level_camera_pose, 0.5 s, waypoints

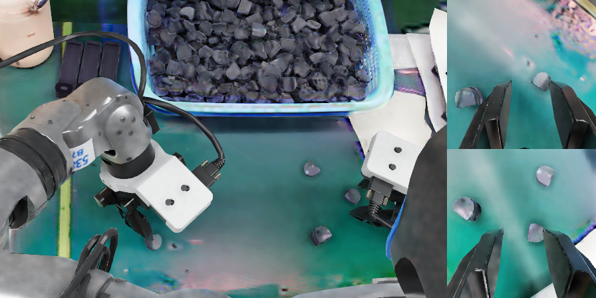R 291 681 211, -46 87 18, 38 1 92, 33. L 57 683 173, 37 85 -38, -70 -1 -71, 32. Camera 718, 17 92 35, 98 -18 0
R573670303454587518538501592033 L514671293537585462430499429032

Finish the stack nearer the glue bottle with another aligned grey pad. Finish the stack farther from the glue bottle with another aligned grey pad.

R576672306455587521543501590034 L512672291528586457417499444034
